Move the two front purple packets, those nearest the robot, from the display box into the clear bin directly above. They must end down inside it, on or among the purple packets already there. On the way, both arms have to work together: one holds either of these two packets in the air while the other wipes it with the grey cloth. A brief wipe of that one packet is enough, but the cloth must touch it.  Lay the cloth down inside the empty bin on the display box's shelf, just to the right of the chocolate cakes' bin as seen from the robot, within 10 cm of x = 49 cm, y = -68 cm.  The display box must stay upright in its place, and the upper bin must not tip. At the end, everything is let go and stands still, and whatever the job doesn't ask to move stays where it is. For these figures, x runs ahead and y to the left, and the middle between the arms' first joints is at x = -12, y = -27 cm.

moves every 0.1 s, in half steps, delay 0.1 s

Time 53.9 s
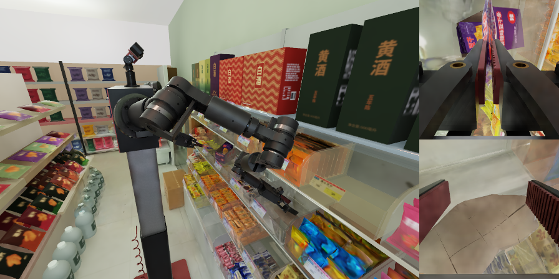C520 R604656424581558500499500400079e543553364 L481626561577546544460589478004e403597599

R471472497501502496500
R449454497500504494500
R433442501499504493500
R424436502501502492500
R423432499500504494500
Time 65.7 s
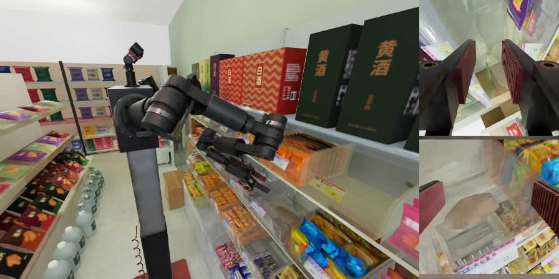C520 R566621420586549487485500401079e543554380 L497554555541524588456590496026e469508549

L515582506500508504500e515590517
L510616508500510506500e514626525
L498636510500510506500e503648529
L486640509497510507500e489652532
L473630509495508507500e479638530
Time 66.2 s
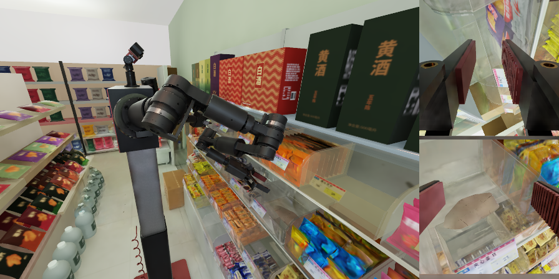C520 R566621420586549487485500401079e543554380 L499581557548526584453588500026e470531554

L467604506496506505500e473610524
L474566505498504506500e479570515
L488528502e491530507
L497506501
hold
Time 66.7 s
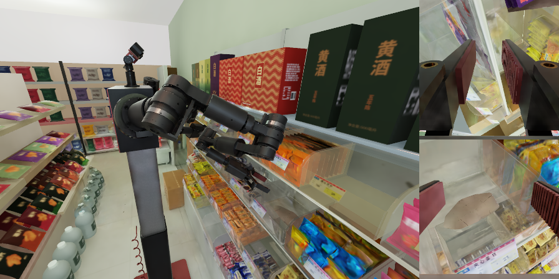C520 R566621420586549487485500401079e543554380 L494596558550529582450587499026e466551559

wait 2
L500506500498500499500e499504502
L506522500492500499500e496512511
L514542503486498498500e492524525
L520562508481496499500e488536536
L525576512477496497500e481544546
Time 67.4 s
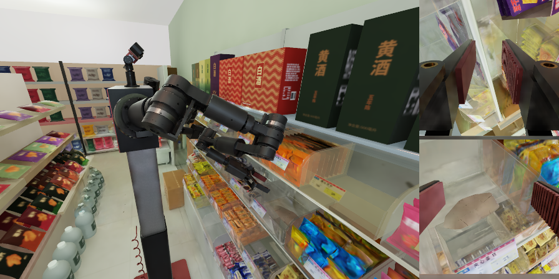C520 R566621420586549487485500401079e543554380 L497603558550536579451587491026e464555563

L532582517474496494500e475552557
L538584524475498492500e468556563
L543582532476498490500e462558569
L546574540479498487500e455558570
L546564551484498487500e448556570
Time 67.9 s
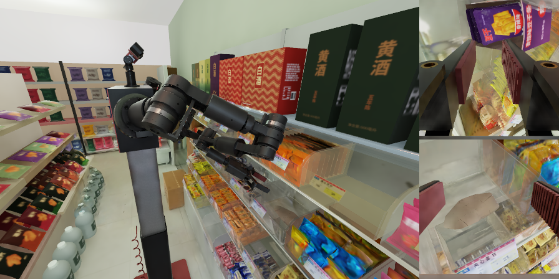C520 R566621420586549487485500401079e543554380 L508623563553548570459587472026e456568578

L545554559491500486500e442552569
L540544566495502485500e439548566
L535534568498504484500e438540563
L528522569502504486500e442532559
L522514563506506490500e448526550
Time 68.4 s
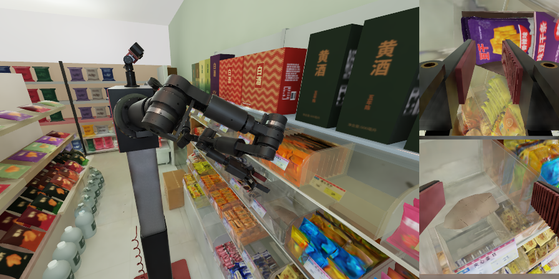C520 R566621420586549487485500401079e543554380 L519633578562543566470590469026e443579593

L515508553506506491500e454520540
L510506540505504493500e465514529
L505504526e479508515
L500502511e491504505
hold
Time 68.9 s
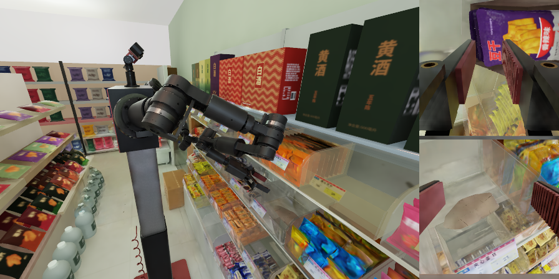C520 R566621420586549487485500401079e543554380 L522634587566538565473593474026e435582600

hold
hold
hold
L500500500500500500518
L500500500500500500518
L500500500500500500514
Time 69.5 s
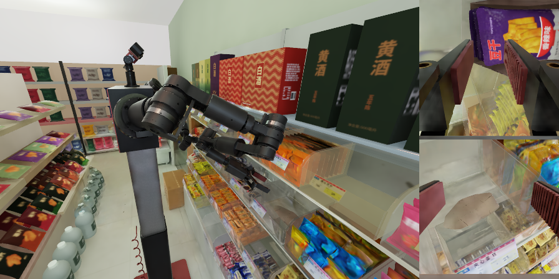C520 R566621420586549487485500401079e543554380 L522634587566538565473593474041e434582600

hold
hold
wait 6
L516514515499498502500e503496503
L546542546495496507500e508486512
L567558574492494510500e511480522
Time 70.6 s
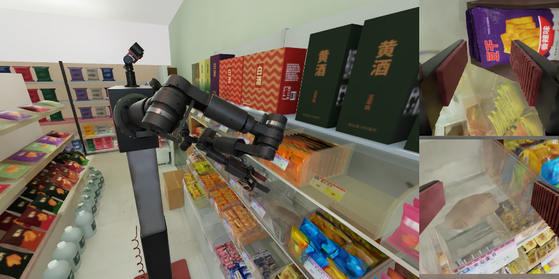C520 R566621420586549487485500401079e543554380 L525639590564541565470591472042e435582601

L558544571491492505500e510482519
L527518535495496502500e505490509
L505502509
hold
hold
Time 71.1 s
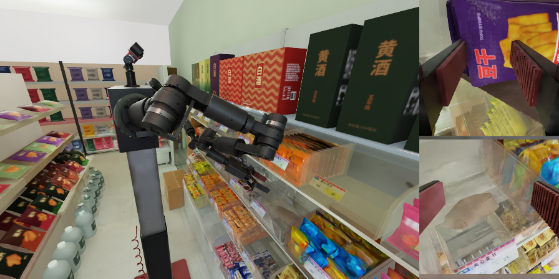C520 R566621420586549487485500401079e543554380 L533644599561545566469589468042e436579604

hold
L500502500
L501504498
L501506498
L498506499
L499506497
L501504498
L499504497
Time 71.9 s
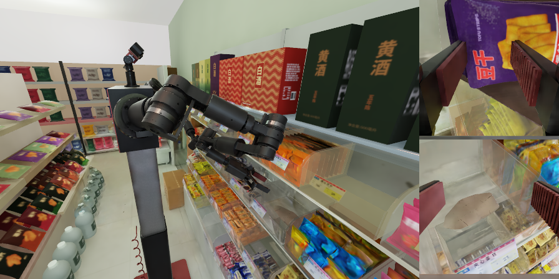C520 R566621420586549487485500401079e543554380 L533644599561545566469590468042e436579603

L499506497
L498506499
L498506499
L500500500
hold
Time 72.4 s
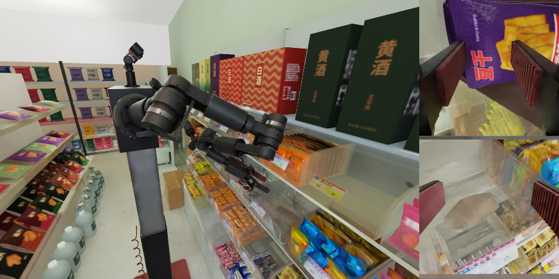C520 R566621420586549487485500401079e543554380 L533645599561544566469590468043e436579603

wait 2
L491500490
L483496483497500503500
L484494481
L483496483497498503495
L480496479497500503495
L484498481497500501495
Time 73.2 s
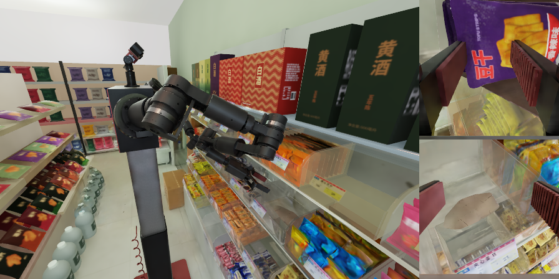C520 R566621420586549487485500401079e543554380 L529643595559547565468588466039e436580603

L484500481497500503500
L480502479496500505500
L482502480494500504500
L482502480491500507500
L480504479488500513500
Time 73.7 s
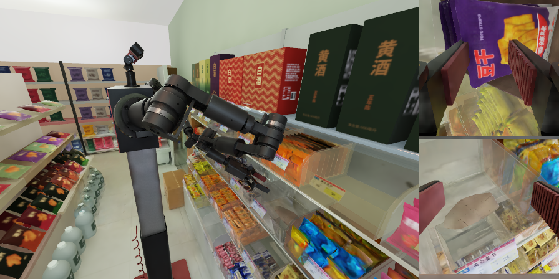C520 R566621420586549487485500401079e543554380 L524643590557554562463584461038e435581602

L482504480489500511500
L482506480491500507500
L482506480493500506500
L483508483494500504500
L484508481494500504500
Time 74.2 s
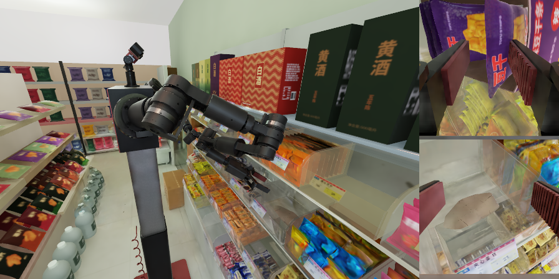C520 R566621420586549487485500401079e543554380 L520645585553561558458579455038e435581603

L482510480493500506500
L485508483493500506500
L490496487
L491484490
L486482497490510498500
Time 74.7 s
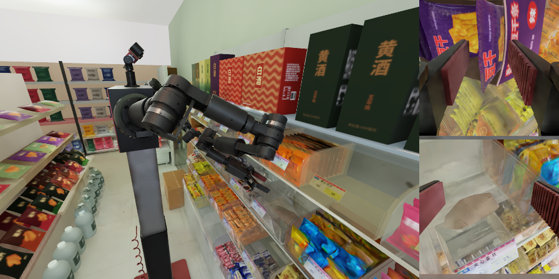C520 R566621420586549487485500401079e543554380 L516645581552566554455575452038e431580607

L483484506481518494500
L482488519481516494500
L485492516486512498500
L488494513487510499500
L492494510488508497500
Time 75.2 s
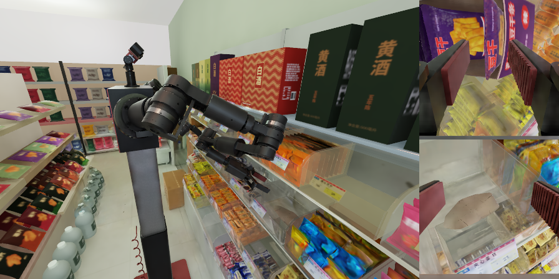C520 R566621420586549487485500401079e543554380 L513643582560571537451569447038e422577619

L494496509494506500500
L494496509494506500500e465496523
L495496507490506498500e457496526
L493498508490504498500
L494498509492506499500
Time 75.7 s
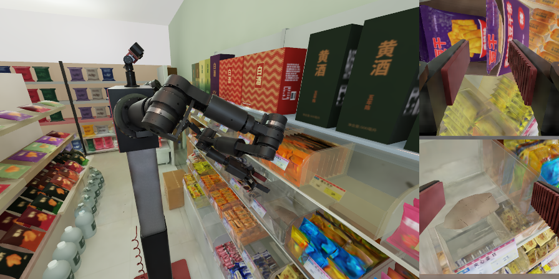C520 R566621420586549487485500401079e543554380 L512642584562573529449565445038e415574627

L494498509492506499500
L494498509492504499500
L495498507494502500500e470498511
L495498507496502500500e468502509
L496500505494502500500
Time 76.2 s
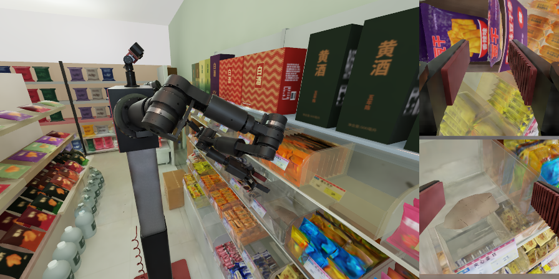C520 R566621420586549487485500401079e543554380 L511641585564574521447562442038e407570633

L496500505494504500500
L497500507494504500500
L497500507494504500500
L496498505494504500500e470496510
L495498507494502500500e468498509
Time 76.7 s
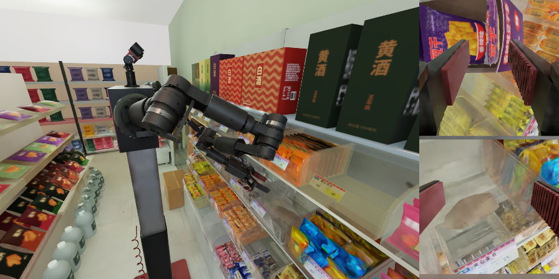C520 R566621420586549487485500401079e543554380 L510641586565575514444559442038e402568636

L496500505494502500500
L497502503494504500500
L497500507494502498500
L498500506
hold
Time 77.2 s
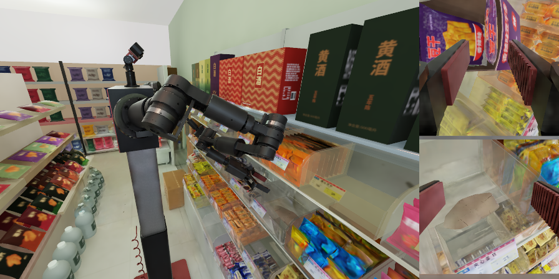C520 R566621420586549487485500401079e543554380 L509641586565575509444556440038e397566638

hold
hold
L504504501
L506508500
L509508499
L508508501
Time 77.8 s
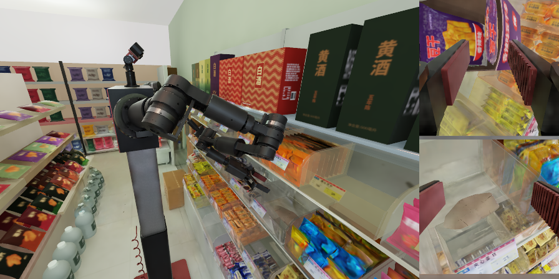C520 R566621420586549487485500401079e543554380 L510642587565575509444557440038e397566638

L506508500
L506508500
L506506500
L506506500e493514491
L504506500e491516490
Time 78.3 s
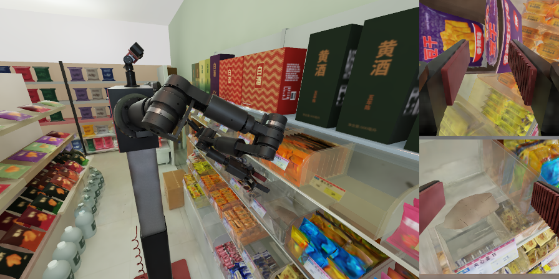C520 R566621420586549487485500401079e543554380 L512644586566575509444557440038e397567637

L503506499
L504504501
L504504501
L504504501
L503504499
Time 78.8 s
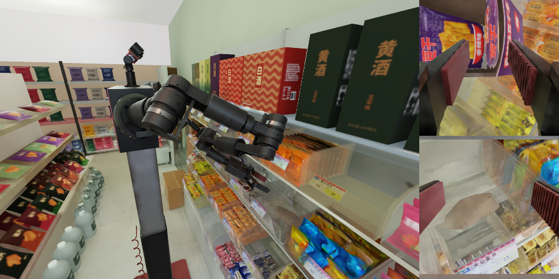C520 R566621420586549487485500401079e543554380 L512645587566575509444556439038e397569636

L504504500
L504504500e492512493
L504504501e492512493
L503504499
L502504501
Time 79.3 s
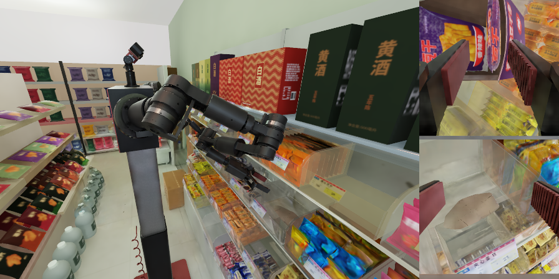C520 R566621420586549487485500401079e543554380 L514646587566575509444557439038e396570635

L503504499
hold
L502502501500502500495
L502500501500502500495
L500500500500500500490e498506495
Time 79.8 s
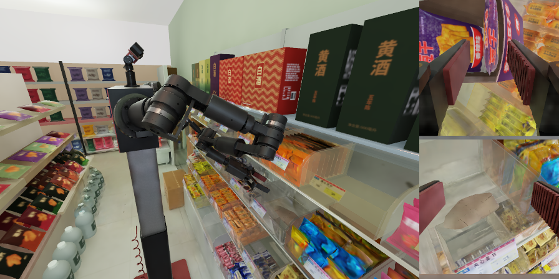C520 R566621420586549487485500401079e543554380 L514646586566575508444556440033e396571635

L500500500500500500490e496508494
L500500500499500502490
L499500502500500500490
L500500500500500500490
L503498499500500500491
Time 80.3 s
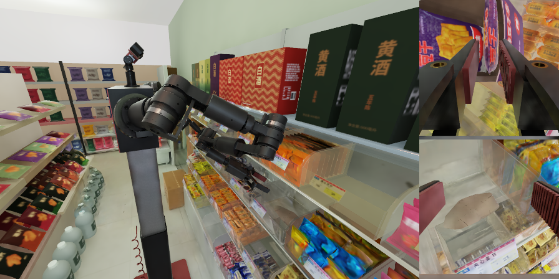C520 R566621420586549487485500401079e543554380 L514646587566575508443556440011e396571634

L500500500500500500494
L499500502500500500495
L500500500500500500495
hold
hold
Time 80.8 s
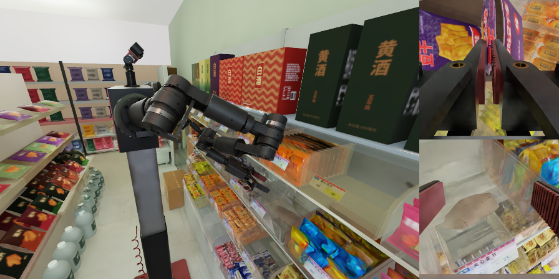C520 R566621420586549487485500401079e543554380 L514646587566575508443556440005e395572634

hold
L500500500500500500505
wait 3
L488484487510500491500
L476466473520500482500
L462464461522504477500
L455468461519506473500
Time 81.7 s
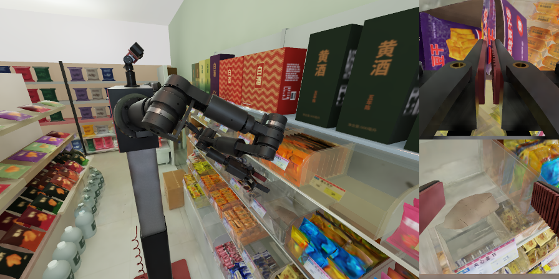C520 R566621420586549487485500401079e543554380 L511640584574565517451569447005e392576631

L459482468515506480500
L468492477512504487500e459520479
L476492484508504490500e465518480
L477492482506502490500
L476492484508502490500
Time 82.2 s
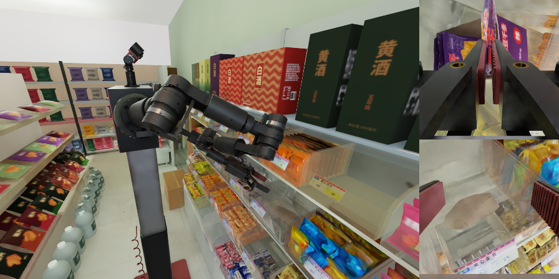C520 R566621420586549487485500401079e543554380 L503636577583552519459580457005e383580626

L477494482507504492500
L476492486505504493500
L476492486505502493500
L477492487505502493500e470506488
L479494487505504493500e468506487
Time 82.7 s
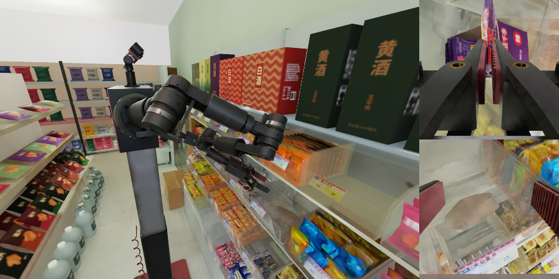C520 R566621420586549487485500401079e543554380 L497633573587545520465586463005e378584621

L480496490504502495500
L475478466508490501500
L471458443511480504500
L483470452501486503500
L496490479496494500500
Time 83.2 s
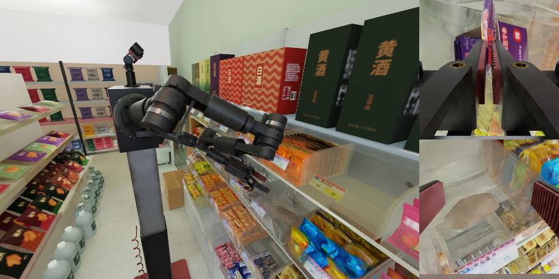C520 R566621420586549487485500401079e543554380 L492628565585544529466588465005e376591611

hold
hold
hold
hold
L504500501e508500501
L507502505497494503500e527504498
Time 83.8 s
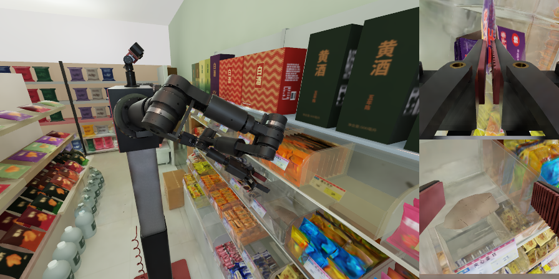C520 R566621420586549487485500401079e543554380 L492628565585545530466587465005e379593608

L510504508491488507500e552510493
L514506508489484511500e577510490
L512504503490482515500e597510483
L508498497491482518500e612504478
L503490493493484519500e617496476
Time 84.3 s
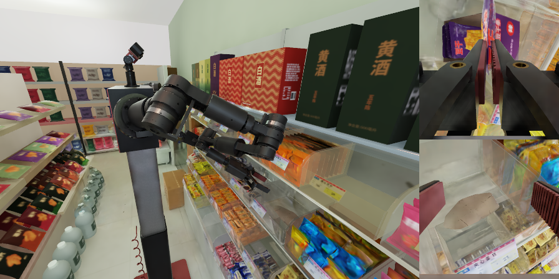C520 R566621420586549487485500401079e543554380 L493631568573557538463580453005e396594605

L497482492499486519500e618488474
L492472493503490519500e613480472
L491466494507494516500e601474474
L492464499510496513500e585474476
L494466500509498510500e565476479
